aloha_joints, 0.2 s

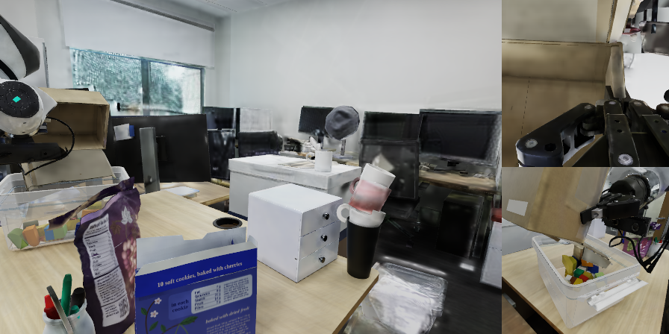R joints 26 -9 3 -144 111 129 -137, 431 391 269, 20 93 -31, -98 21 -1, 6. Camera 174 -614 377, 78 58 -21, 60 -80 4
[0.446, -0.155, 0.047, -2.512, 1.931, 2.258, -2.391, 0.07]

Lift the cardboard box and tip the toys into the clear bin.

[0.431, -0.229, 0.060, -2.410, 1.297, 2.276, -1.905, 0.07]
